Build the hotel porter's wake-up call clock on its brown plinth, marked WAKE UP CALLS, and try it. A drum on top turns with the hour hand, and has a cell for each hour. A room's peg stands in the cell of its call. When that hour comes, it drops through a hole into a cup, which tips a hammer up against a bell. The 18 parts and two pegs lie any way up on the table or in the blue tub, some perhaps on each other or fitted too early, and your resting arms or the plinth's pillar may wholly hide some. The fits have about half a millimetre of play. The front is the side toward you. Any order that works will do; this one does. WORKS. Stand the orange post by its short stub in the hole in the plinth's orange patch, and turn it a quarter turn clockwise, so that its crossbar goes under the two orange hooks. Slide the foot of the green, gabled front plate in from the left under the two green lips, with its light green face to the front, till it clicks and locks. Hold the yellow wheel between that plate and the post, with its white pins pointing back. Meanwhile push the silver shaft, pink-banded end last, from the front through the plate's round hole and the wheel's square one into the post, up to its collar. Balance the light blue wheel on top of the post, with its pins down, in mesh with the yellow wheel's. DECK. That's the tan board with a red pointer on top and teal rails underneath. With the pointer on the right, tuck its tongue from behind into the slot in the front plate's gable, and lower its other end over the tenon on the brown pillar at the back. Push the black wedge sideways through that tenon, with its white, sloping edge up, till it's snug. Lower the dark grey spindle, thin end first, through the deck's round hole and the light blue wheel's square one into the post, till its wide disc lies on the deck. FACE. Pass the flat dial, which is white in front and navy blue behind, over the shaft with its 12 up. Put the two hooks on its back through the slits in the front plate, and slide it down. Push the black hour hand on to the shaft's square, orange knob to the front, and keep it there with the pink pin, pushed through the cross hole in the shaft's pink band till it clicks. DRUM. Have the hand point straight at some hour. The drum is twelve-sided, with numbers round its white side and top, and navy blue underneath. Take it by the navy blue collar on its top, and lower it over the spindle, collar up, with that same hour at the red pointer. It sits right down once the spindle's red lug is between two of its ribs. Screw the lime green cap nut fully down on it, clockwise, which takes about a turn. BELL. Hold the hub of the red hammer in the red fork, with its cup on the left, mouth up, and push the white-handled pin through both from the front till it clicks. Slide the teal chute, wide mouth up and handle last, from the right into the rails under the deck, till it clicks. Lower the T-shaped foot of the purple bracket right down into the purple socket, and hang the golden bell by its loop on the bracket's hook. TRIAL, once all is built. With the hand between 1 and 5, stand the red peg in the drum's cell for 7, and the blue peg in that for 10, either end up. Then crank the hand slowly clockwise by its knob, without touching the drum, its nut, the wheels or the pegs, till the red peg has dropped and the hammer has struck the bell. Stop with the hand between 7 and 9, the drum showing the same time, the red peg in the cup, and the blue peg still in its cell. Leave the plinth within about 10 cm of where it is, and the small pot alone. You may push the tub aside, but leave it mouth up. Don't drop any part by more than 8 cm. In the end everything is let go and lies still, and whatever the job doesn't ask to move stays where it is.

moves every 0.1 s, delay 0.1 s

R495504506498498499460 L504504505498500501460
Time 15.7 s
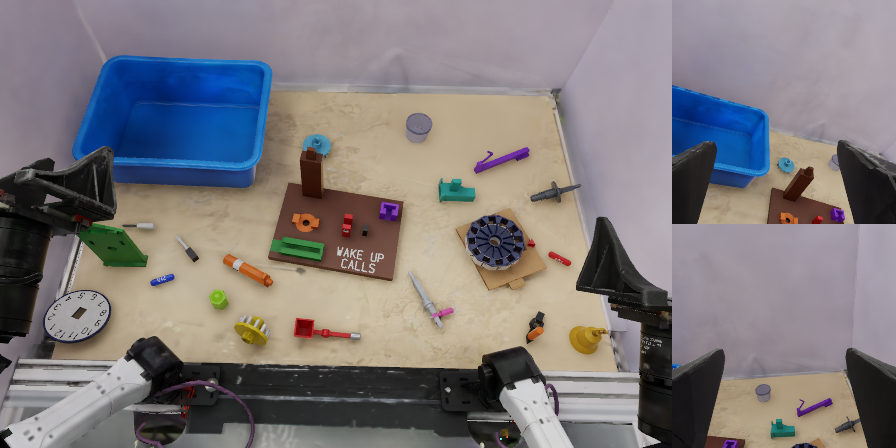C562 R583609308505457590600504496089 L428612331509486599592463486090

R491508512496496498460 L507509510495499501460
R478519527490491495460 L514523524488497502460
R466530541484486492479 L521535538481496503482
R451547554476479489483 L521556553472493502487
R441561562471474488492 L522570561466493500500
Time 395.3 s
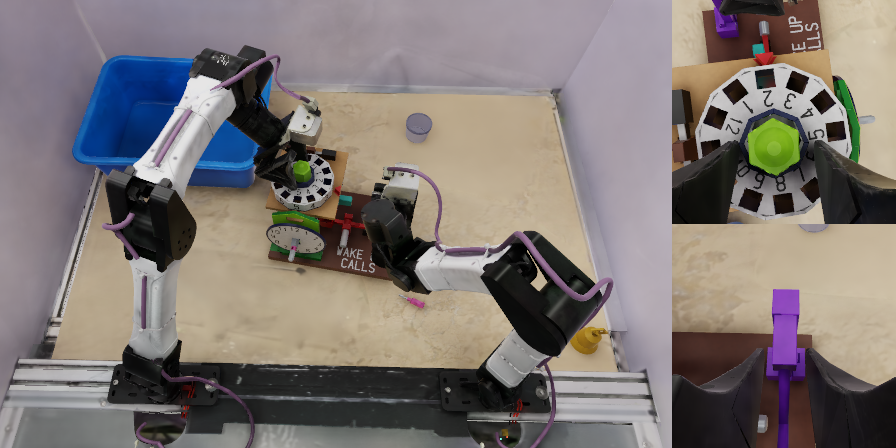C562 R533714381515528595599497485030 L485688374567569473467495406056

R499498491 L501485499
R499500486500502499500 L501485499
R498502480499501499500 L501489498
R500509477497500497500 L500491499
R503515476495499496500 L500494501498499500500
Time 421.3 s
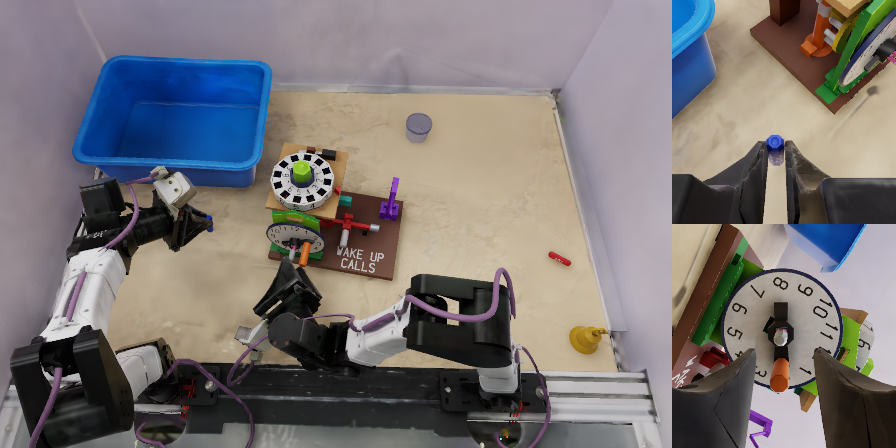C562 R479716340456534583450414509042 L443704359573544551558499418013

R538513447466502520500
R548516451460509525500
R554521466454518528500
R556524478449524530500
R553525489445532532500
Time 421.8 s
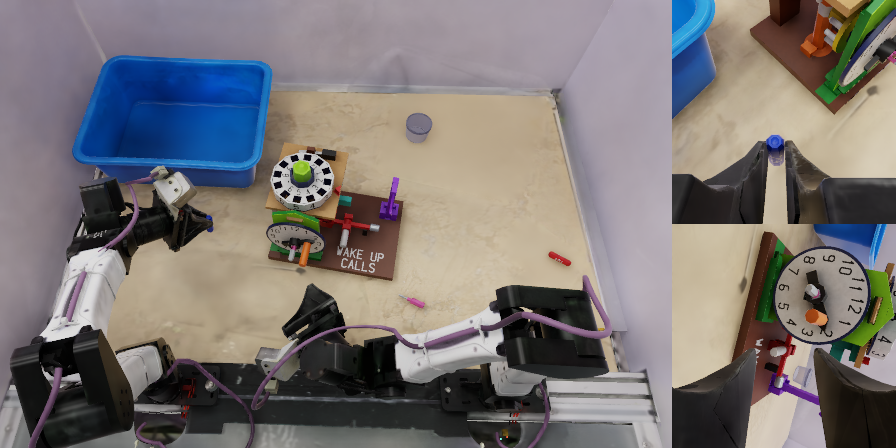C562 R490713325446544572477410537042 L443704359573544551558499418013

R553526494441537533500
R551524498439544533500
R548523495438546533500
R545522491439549531500
R540518487439550531500
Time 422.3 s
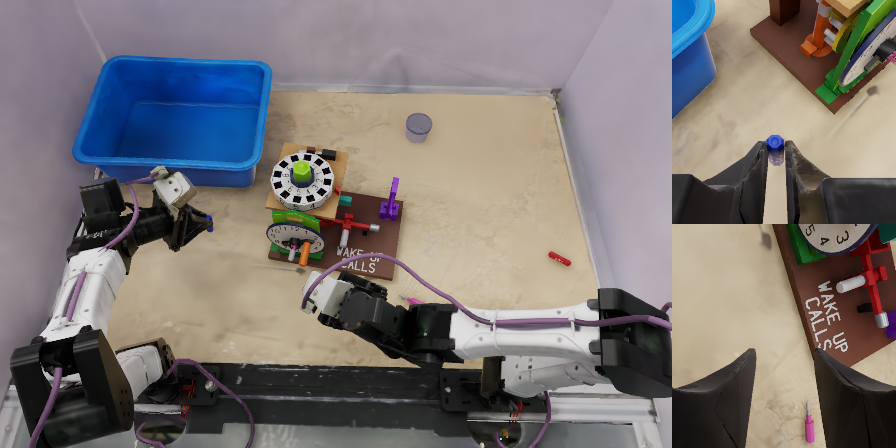C562 R508714329451560563549459577042 L443704359573544551558499418013

R536511485441553530500
R533504485443555531500
R530502484446556529500
R528503483448556527500
R526506481449555524500
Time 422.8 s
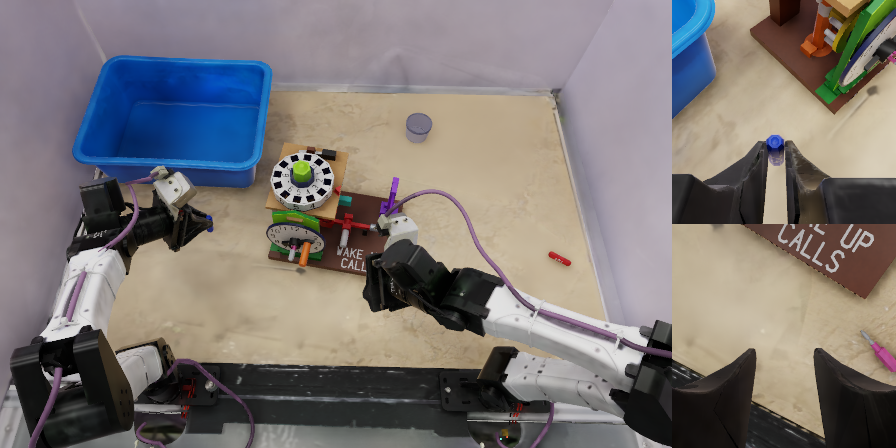C562 R523715331461576553592526530042 L443704359573544551558499418013

R525507481450555523500
R524508482450557522500
R524508483450559521500
R523510484451560520500
R523513485452560519500
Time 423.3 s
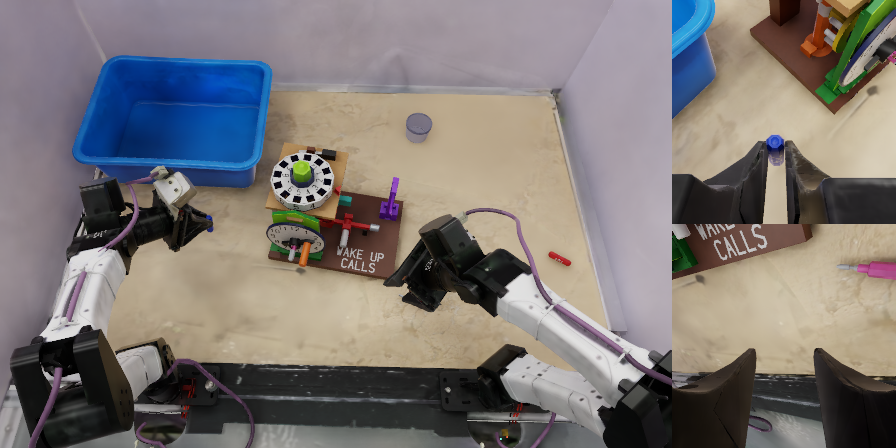C562 R532716331468587538575548455042 L443704359573544551558499418013

R521517486456557517500
R521522486458554515500
R520526485461547512500
R520527485464542510500
R517526484469535507500
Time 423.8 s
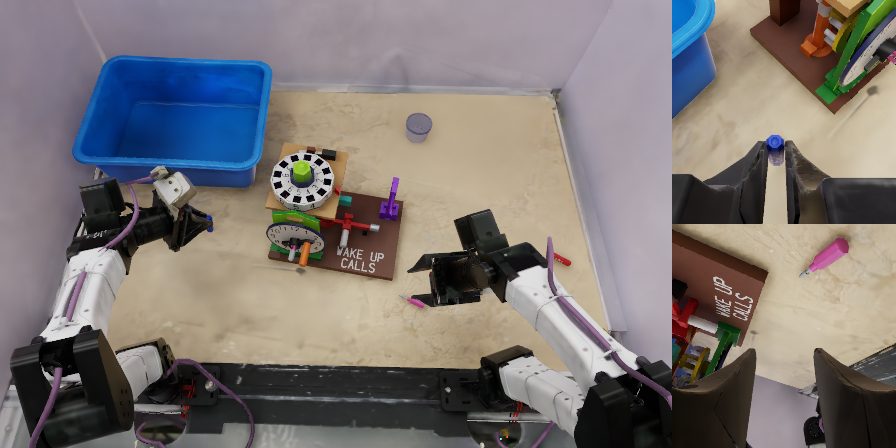C562 R542720333470592523509527404042 L443704359573544551558499418013

R514525483473529506500
R509521480477522504500
R507518480480517504500
R503513481484510503500
R501510481486506503500
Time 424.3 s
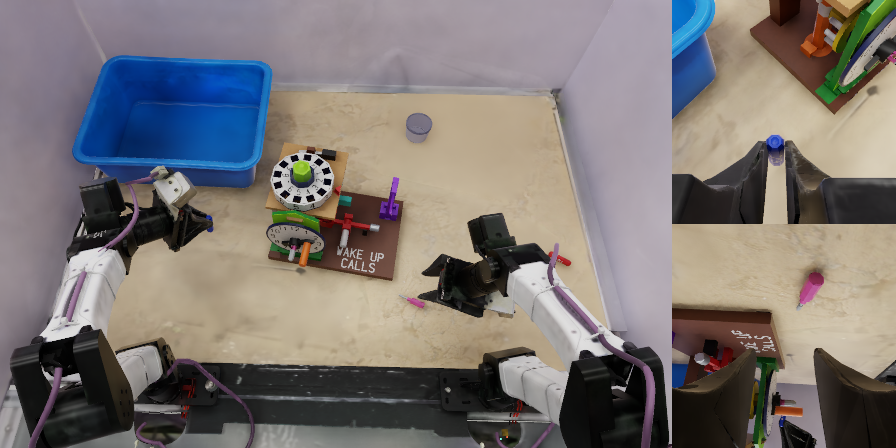C562 R548726334470594516478509403042 L443704359573544551558499418013

R499509481488503502500
R498508481489502502500
R498507481489502502500
R498508481489502502500
R498507482490502501500
